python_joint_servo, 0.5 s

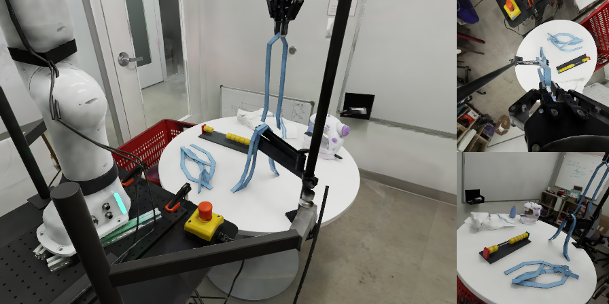R joints -16 -1 -11 -101 0 100 2, 500 -254 573, 2 1 -100, 47 88 1, 20. Camera -259 -560 687, 71 45 -54, 53 -85 0
arm.servo_j([-0.271, -0.024, -0.196, -1.760, 0.000, 1.751, 0.042])
arm.gripper.move(0.020)

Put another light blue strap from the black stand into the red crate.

arm.servo_j([-0.126, -0.063, -0.046, -1.722, -0.012, 1.660, 0.338])
arm.gripper.move(0.000)
